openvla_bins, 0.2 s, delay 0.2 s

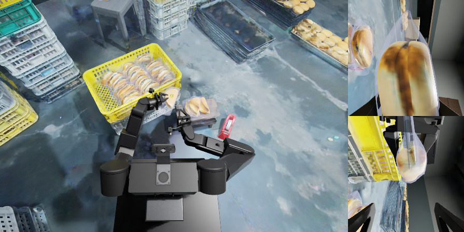R 34 -10 1099, -32 -81 49, 9 -54 -84, 75. L -30 -107 1147, 91 -24 33, 17 -52 -84, 45. Camera 1445, 0 -46 -89

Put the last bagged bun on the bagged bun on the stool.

128 128 128 128 128 128 195 133 130 128 126 132 128 109
